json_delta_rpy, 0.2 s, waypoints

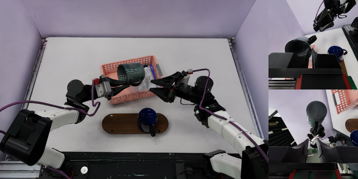R 265 -69 268, 48 87 -8, -35 11 -93, 35. L 291 38 234, 23 -96 13, -89 -26 -37, 6. Camera -167 0 952, 52 1 -86, 0 -100 -1

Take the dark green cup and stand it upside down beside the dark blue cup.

{"right": {"grip": 0.42}, "left": {"position": {"x": 0.5, "y": 1.0, "z": 12.8}, "rotation": {"roll": -1.9, "pitch": -3.0, "yaw": 1.2}, "grip": 0.00}}
